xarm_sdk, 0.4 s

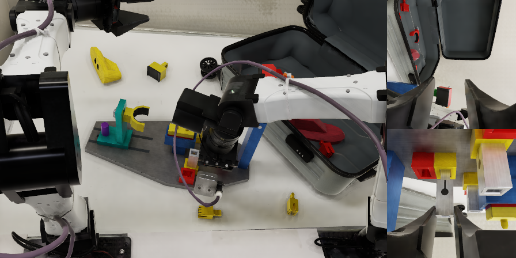R 235 17 91, 34 -8 -94, 20 98 -1, 21. L 367 192 336, 61 -78 -17, 8 -15 98, 38. Camera -252 190 710, 63 -15 -76, -8 -99 13
right.set_servo_cartesian([235.1, 17.1, 91.4, -179.5, 20.4, 168.4])
right.set_gripper_position(204)
left.set_servo_cartesian([366.8, 192.3, 335.8, 99.8, -1.5, 37.8])
left.set_gripper_position(370)

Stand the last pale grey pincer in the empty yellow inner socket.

right.set_servo_cartesian([235.8, 19.7, 84.6, -180.3, 19.9, 167.9])
right.set_gripper_position(0)
left.set_servo_cartesian([366.5, 192.2, 335.8, 99.8, -1.5, 37.7])
left.set_gripper_position(378)
